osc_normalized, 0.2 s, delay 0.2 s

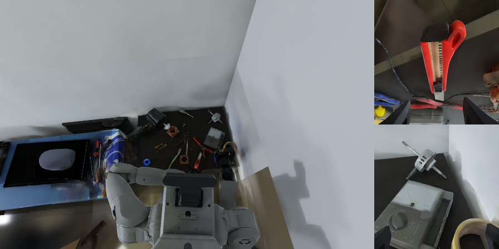R 450 -259 152, 95 -3 -32, -3 -100 0, 89. L 299 -56 72, 45 -18 -88, 38 92 0, 49. Camera 78 16 1362, 41 -1 -91, 2 -100 2

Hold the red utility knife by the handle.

[0.000, 0.000, 0.000, 0.000, 0.000, 0.000, -0.98, 0.027, -0.004, -0.096, -0.007, -0.013, 0.005, -0.10]
